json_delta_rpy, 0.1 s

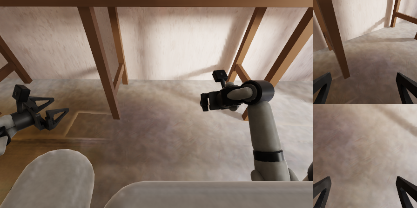R 514 -169 -380, 61 9 -78, 15 -99 0, 89. L 455 424 -336, 80 -53 -27, -56 -83 -2, 89. Base. Camera 65 61 74, 70 0 -72, 0 -100 0

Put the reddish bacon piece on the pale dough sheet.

{"right": {"position": {"x": -0.7, "y": 1.8, "z": 7.7}, "rotation": {"roll": 0.5, "pitch": 0.5, "yaw": 0.3}}, "left": {"position": {"x": -5.6, "y": 1.6, "z": 7.6}, "rotation": {"roll": -1.0, "pitch": -0.5, "yaw": -1.6}}}
